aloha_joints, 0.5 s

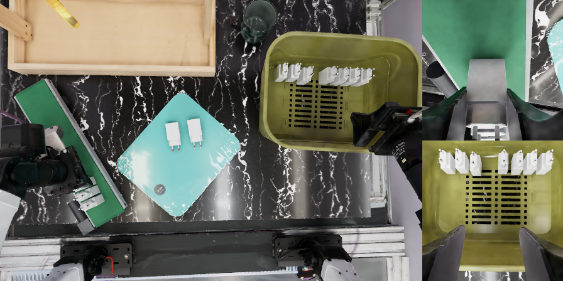R joints -5 75 77 -41 -1 -1, 360 -334 274, 77 -4 -63, -6 -100 0, 56. L joints 6 92 62 -64 1 -15, 217 318 85, -8 -2 -100, 35 -94 0, 36. Camera 313 0 741, 1 -4 -100, -2 -100 4
[0.107, 1.605, 1.074, -1.124, 0.020, -0.258, 0.42, -0.089, 1.317, 1.340, -0.718, -0.023, -0.021, 0.65]

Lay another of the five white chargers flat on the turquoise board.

[0.078, 1.458, 1.121, -1.169, 0.002, -0.282, 0.29, -0.089, 1.317, 1.340, -0.718, -0.023, -0.021, 0.64]
